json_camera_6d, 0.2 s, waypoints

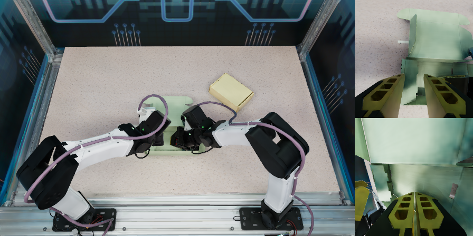R -14 96 1029, -63 26 73, 77 31 56, 0. L -94 56 988, 5 -8 100, 100 -5 -5, 36. Camera 951, 0 -50 -86
{"right": {"position": [-0.014, 0.096, 1.029], "rotation": [0.086, -0.915, 0.395, 0.769, 0.312, 0.557], "gripper": 0.000}, "left": {"position": [-0.094, 0.056, 0.988], "rotation": [-0.058, -0.995, -0.077, 0.997, -0.054, -0.049], "gripper": 0.036}}

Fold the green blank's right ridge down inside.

{"right": {"position": [-0.009, 0.104, 1.031], "rotation": [0.083, -0.903, 0.421, 0.792, 0.316, 0.522], "gripper": 0.000}, "left": {"position": [-0.107, 0.064, 0.990], "rotation": [-0.006, -0.998, -0.067, 1.000, -0.007, 0.007], "gripper": 0.036}}
